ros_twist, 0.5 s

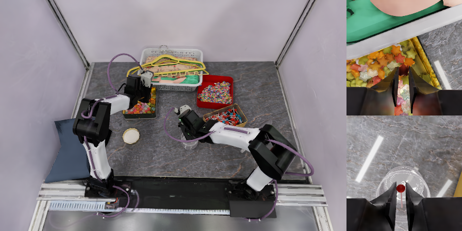R 248 -38 61, 49 34 -81, 55 -84 -2, 12. L 478 168 53, 70 -30 -64, -41 -91 -1, 15. Camera -182 -24 989, 50 5 -87, 3 -100 -4

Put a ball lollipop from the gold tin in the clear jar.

right_twist: {linear: {x: -0.002, y: 0.002, z: -0.002}, angular: {x: -0.01, y: -0.01, z: 0.00}}
right_gripper: {position: 0.000}
left_twist: {linear: {x: 0.000, y: 0.000, z: 0.000}, angular: {x: 0.00, y: 0.00, z: 0.00}}
left_gripper: {position: 0.000}
